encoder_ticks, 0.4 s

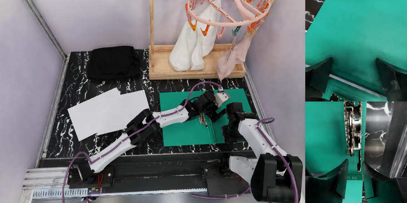R joints -7 64 29 -52 19 83, 145 -345 33, 2 -33 -94, -100 0 -2, 29. L joints -63 158 130 1 5 2, 315 -329 21, 33 -82 -46, -93 -38 1, 91. Camera -104 20 899, 48 -1 -88, -4 -100 -1
1974,2778,2377,1455,2264,2991,29,1334,3850,3523,2061,2103,2068,91

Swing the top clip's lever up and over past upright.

1952,2752,2511,1281,2261,2962,31,1335,3825,3619,1892,2104,2072,91
